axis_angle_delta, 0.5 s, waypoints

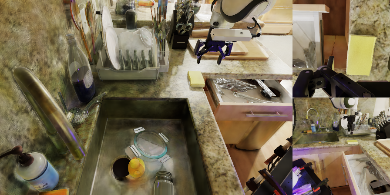R 614 5 121, 0 3 -100, 57 82 2, 89. Camera 260 618 512, 58 -44 -68, -59 -81 2

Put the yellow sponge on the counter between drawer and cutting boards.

position: 4.1 0.4 -3.0; rotation: -0.53 -0.02 -0.85 3.5
